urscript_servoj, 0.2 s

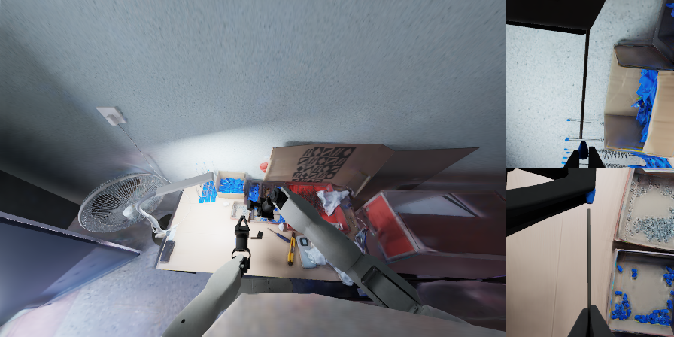R joints -14 -21 43 91 32 -34 71, 442 26 201, -7 42 -90, 100 4 -6, 1. L joints -15 23 -38 -88 -59 32 -34, 430 108 191, 100 -1 -3, -3 -4 -100, 6. Torso joints -65. Base. Camera 162 59 984, 60 0 -80, 0 -100 0
servoj([-0.2448, -0.3735, 0.7581, 1.5878, 0.5656, -0.5915, 1.2476]) # right
rq_move(251) # right
servoj([-0.2662, 0.3957, -0.6712, -1.5307, -1.0259, 0.5644, -0.5958]) # left
rq_move(239) # left
set_torso([-0.065])
set_base([0.000, 0.000, 0.0000])

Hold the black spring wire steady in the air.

servoj([-0.2448, -0.3735, 0.7581, 1.5878, 0.5735, -0.5935, 1.2409]) # right
rq_move(255) # right
servoj([-0.2662, 0.3960, -0.6712, -1.5330, -1.0259, 0.5623, -0.5971]) # left
rq_move(255) # left
